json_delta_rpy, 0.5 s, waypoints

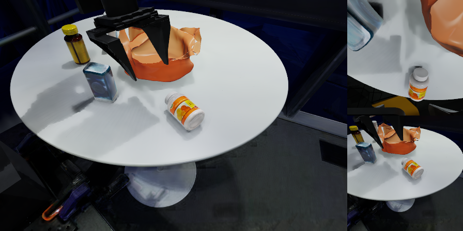R 345 -133 129, 3 -23 -97, 98 -16 7, 74. Camera 149 -347 312, 53 40 -75, 64 -77 3

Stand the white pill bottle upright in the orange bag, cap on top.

{"arm": {"position": {"x": 24.1, "y": -64.6, "z": -28.9}, "rotation": {"roll": 2.5, "pitch": -4.1, "yaw": -4.1}, "grip": 1.00}}
